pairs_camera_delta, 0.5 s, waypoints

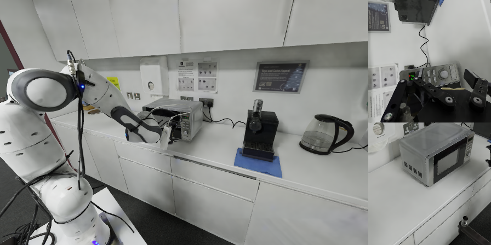R -31 72 920, 77 2 64, -22 95 23, 87. Camera 594, -4 -91 -41

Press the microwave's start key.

position x=+0 y=-1 z=-1 rotation rx=+0.3 ry=+0.1 rz=-0.1 grip=+1
